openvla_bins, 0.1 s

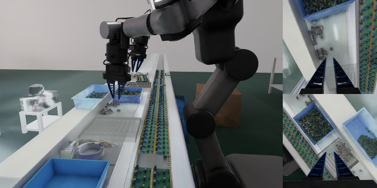R -39 -147 1302, -21 98 -1, -76 -16 63, 24. L -109 11 926, -5 94 35, 96 14 -25, 21. Camera 311, 0 -97 -24

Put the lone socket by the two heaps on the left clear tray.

128 128 128 128 128 128 64 129 129 131 127 130 127 53
